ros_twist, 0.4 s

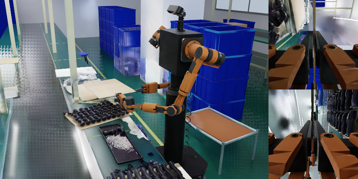R 223 -258 151, 99 17 1, 0 4 -100, 2. L 396 -223 150, 0 -100 -4, 1 -4 100, 3. Camera 940 1679 915, -32 -88 -34, -94 34 0

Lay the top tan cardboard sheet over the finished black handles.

right_twist: {linear: {x: 0.000, y: 0.000, z: -0.001}, angular: {x: 0.00, y: 0.00, z: 0.00}}
right_gripper: {position: 0.031}
left_twist: {linear: {x: 0.000, y: 0.000, z: -0.002}, angular: {x: 0.01, y: -0.03, z: 0.00}}
left_gripper: {position: 0.000}
